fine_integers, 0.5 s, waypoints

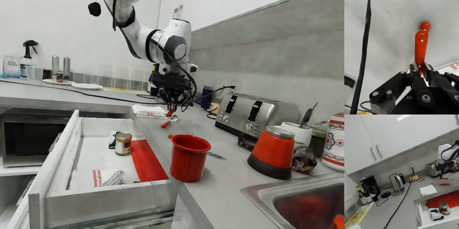R 821 -161 77, 34 5 -94, -13 99 1, 15. Camera 128 -400 222, 92 31 -23, 35 -92 16
82051,-16092,7655,-1852,27886,458,1535

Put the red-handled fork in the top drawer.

72540,362,8682,-8864,26668,1594,49
